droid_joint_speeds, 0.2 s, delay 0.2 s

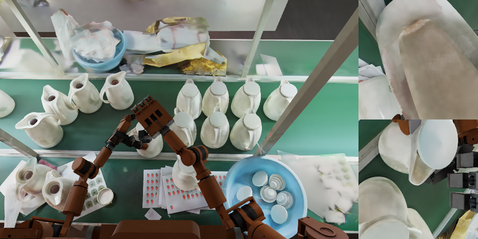R joints 126 -114 -108 -60 33 18 -53, 529 117 219, -7 -11 -99, -98 22 5, 75, tips -130 -44 139, -188 -136 123, -154 -159 129, -130 -185 116. L joints -92 -77 -83 78 46 29 65, 519 141 126, -49 -76 -43, 76 -13 -63, 89, tips -127 33 146, -189 154 114, -162 182 115, -131 203 103. Camera 27 -47 1271, 47 2 -88, 1 -100 -2

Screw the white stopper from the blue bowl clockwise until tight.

[0.73, 0.38, -0.42, 0.28, 0.59, 0.60, 0.44, 0.23, 0.000, 0.000, 0.000, -0.007, -0.005, -0.003, -0.010, -0.007, -0.004, -0.010, -0.008, -0.005, 0.00, 0.00, 0.00, 0.00, 0.00, 0.00, 0.00, 0.28, 0.000, 0.000, 0.000, 0.000, 0.000, 0.000, 0.000, 0.000, 0.000, 0.000, 0.000, 0.000]
